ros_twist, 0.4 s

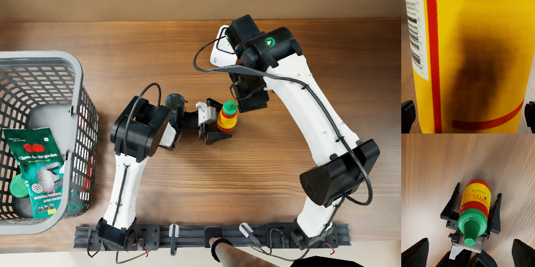R 348 -78 223, 11 5 -99, -97 -23 -12, 74. L 346 -55 34, 0 -100 -10, -100 0 1, 87. Camera 27 34 908, 31 0 -95, -1 -100 0

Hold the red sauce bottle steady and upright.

right_twist: {linear: {x: 0.003, y: 0.025, z: -0.008}, angular: {x: 0.00, y: 0.00, z: 0.00}}
right_gripper: {position: 0.073}
left_twist: {linear: {x: 0.000, y: 0.000, z: 0.003}, angular: {x: -0.01, y: -0.01, z: -0.01}}
left_gripper: {position: 0.084}
